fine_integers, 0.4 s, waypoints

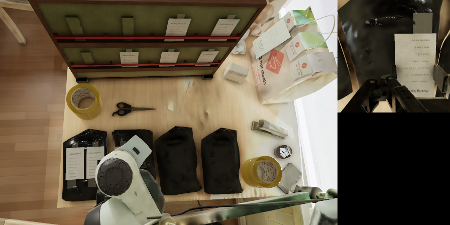R 516 -58 78, 15 3 -99, -18 98 1, 56. Camera 469 -108 899, 28 -9 -96, 14 -98 13
51616,-5837,7805,-2703,29754,306,5607

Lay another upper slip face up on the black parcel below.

51640,-6026,7755,-2754,29760,209,4334
